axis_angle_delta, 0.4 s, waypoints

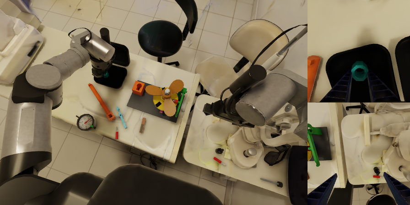R 378 -202 196, 15 -2 -99, -5 -100 1, 102. L 499 396 17, 7 26 -96, 96 -26 0, 33. Camera 163 0 786, 32 10 -94, 31 -95 0

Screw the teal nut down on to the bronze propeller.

right position: 0.0 0.0 0.0; gripper: 10.3
left position: -0.2 -0.2 1.3; rotation: -0.62 0.77 0.15 0.1; gripper: 0.0
